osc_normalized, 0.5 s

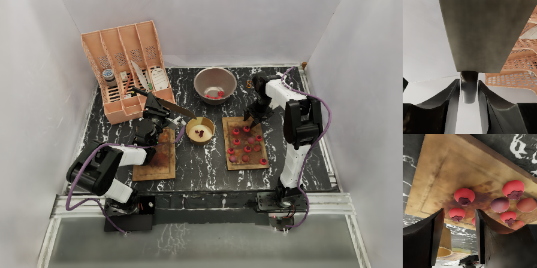R 348 -216 65, 0 1 -100, -86 -51 0, 41. L 381 208 226, 99 -16 4, 9 30 -95, 22. Camera -203 23 971, 48 -1 -88, -4 -100 -1

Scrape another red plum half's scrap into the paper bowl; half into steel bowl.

[-0.022, -0.001, -0.115, 0.006, 0.018, -0.005, 0.07, 0.000, 0.000, 0.000, 0.000, 0.000, 0.000, 1.00]
